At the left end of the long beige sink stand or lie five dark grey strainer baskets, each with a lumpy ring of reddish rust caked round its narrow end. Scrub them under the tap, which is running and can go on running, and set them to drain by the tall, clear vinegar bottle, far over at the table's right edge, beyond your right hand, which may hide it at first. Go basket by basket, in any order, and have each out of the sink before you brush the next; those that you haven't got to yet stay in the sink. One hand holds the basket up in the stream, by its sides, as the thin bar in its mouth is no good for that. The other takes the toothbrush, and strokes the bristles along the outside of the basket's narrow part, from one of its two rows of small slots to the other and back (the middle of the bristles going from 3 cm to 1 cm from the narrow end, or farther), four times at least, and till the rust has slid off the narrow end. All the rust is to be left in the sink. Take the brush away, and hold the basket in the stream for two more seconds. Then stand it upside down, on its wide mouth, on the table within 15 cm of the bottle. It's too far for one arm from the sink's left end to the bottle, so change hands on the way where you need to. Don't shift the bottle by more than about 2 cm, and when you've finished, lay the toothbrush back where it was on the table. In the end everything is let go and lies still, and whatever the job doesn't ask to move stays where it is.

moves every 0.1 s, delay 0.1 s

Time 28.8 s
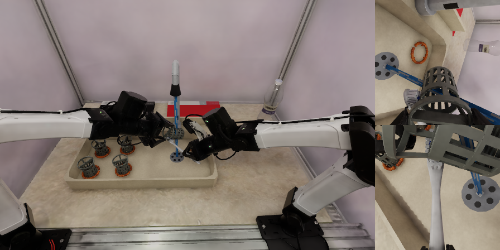C541 R501629357430567524560537571013 L487617373567558547548419533058

R500499501485514506490
R500499501469528512490
R500500500464532514490
R501501500465531513490 L498503499
R502502500475522508490 L498504499
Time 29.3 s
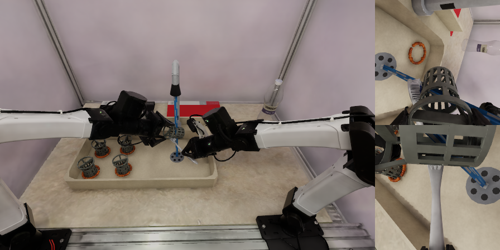C541 R500629357429566524567555549013 L487616373567557547547418532058

R503502501484515504490 L498504499
R503503501507495496490 L498504499
R503503501526478489490 L498504499
R503503501533472486490 L498504499
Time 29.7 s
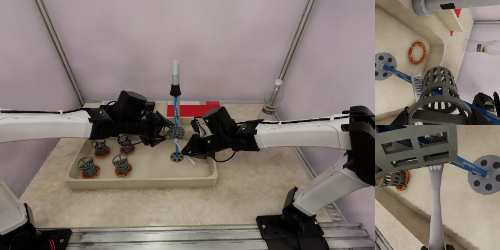C541 R500629357428565524569562537013 L487616373567557547547418532058

R503503501533471486490 L498504499
R503503501524480489490 L498504499
R503503501515487492490 L498504499
R506505495508493495490 L498503499
